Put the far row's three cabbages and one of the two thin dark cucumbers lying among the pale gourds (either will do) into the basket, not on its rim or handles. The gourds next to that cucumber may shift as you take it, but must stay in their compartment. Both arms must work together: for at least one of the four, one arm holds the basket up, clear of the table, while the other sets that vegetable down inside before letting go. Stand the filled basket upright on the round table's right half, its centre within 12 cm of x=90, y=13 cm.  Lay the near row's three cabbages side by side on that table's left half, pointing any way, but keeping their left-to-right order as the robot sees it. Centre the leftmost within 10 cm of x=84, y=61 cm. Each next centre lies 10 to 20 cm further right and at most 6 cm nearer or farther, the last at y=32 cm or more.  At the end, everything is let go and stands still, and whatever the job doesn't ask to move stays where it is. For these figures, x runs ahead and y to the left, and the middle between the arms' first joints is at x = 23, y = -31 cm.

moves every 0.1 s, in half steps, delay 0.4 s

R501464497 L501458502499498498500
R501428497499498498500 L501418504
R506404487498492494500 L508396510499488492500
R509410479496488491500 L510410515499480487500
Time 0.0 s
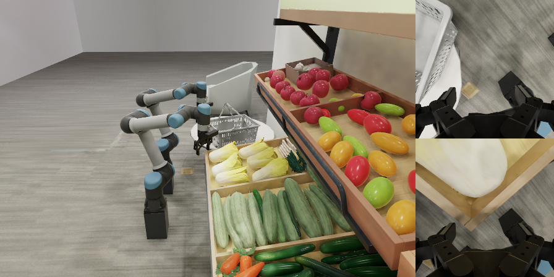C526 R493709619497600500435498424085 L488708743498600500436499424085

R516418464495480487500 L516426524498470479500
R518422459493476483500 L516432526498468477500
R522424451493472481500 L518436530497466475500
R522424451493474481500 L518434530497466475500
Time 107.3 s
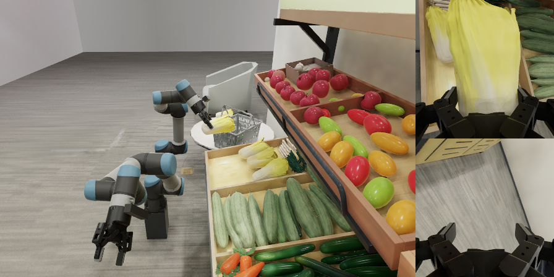C526 R429673387494555417460422452085 L509656594559573465485468407078

hold
hold
hold
L506500504
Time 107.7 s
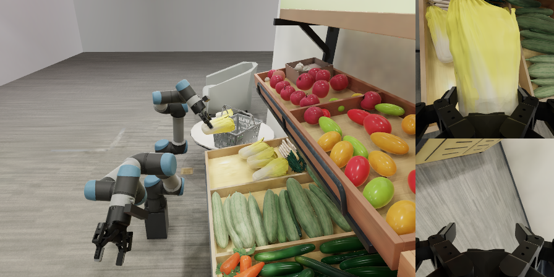C526 R429673387494555417460422452085 L509655594559573465485467407078

L524504518503500501490
L552510540505498502490
L584516566508496503490
L610522590508494503490
L629526615510494505490
L643530642511494506490
L654534670511494506490
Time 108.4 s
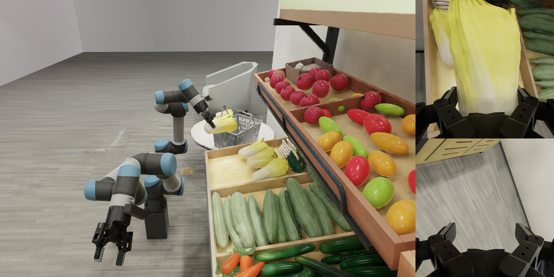C526 R429673387494555417460422452085 L515656599559574466485469406078

L659536698511492506490
L656536725509492507490
L646536748509492507490
L633538770507494508490
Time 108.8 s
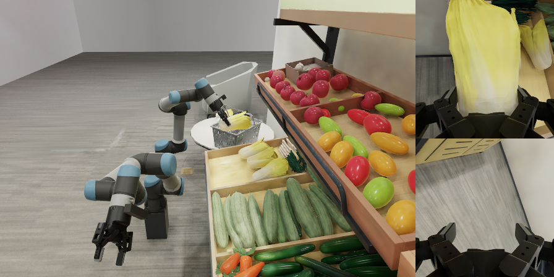C526 R429673387494555417460422452085 L538661620558577473490474404078

L614536788507492508490
L566522693504496505490
L552522699503494503490
L540524729
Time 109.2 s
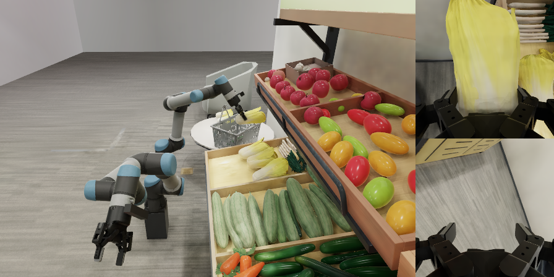C526 R429673387494555417460422452085 L565667660555581480495480402078

L536522709501494502490
L517520710501496502490
L502520731500494500490
L500518710
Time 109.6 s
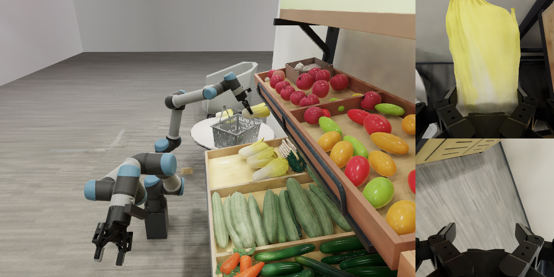C526 R429673387494555417460422452085 L578672700553583484499483402078

L483516704499496498490
L465514720501496497490
L467514697
L452512686500494496490
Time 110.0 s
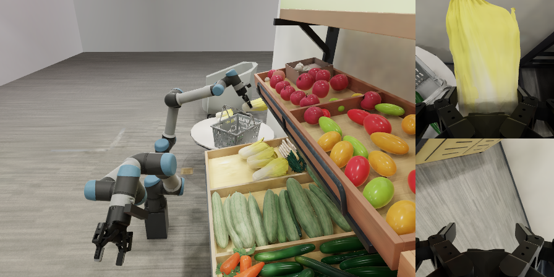C526 R429673387494555417460422452085 L582676742553584487502483401077

L436512694500494496490
L401514759502492493490
L391510733503494490490
L387510707503494490490
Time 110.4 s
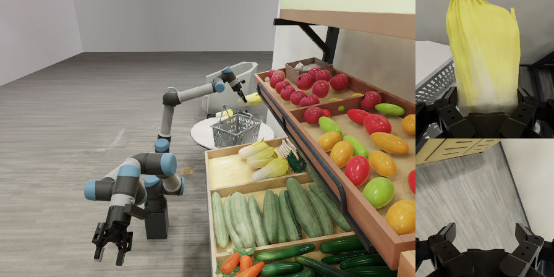C526 R429673387494555417460422452085 L577678776555583488504483401077

L388508681503494490490
L392506653503494492490
L401506626503496492490
L418504598504496494490
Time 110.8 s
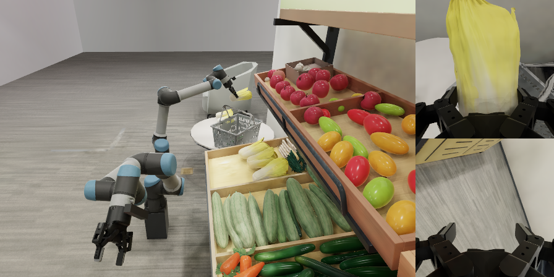C526 R429673387494555417460422452085 L561680816559580491507484402077

L438502571504498494490
L461500543
L482500520
L493500505
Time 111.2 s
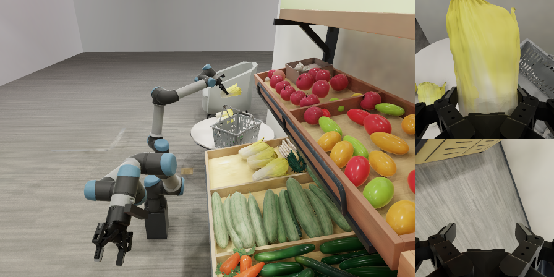C526 R429673387494555417460422452085 L542682842563577495509486401077

hold
hold
hold
hold
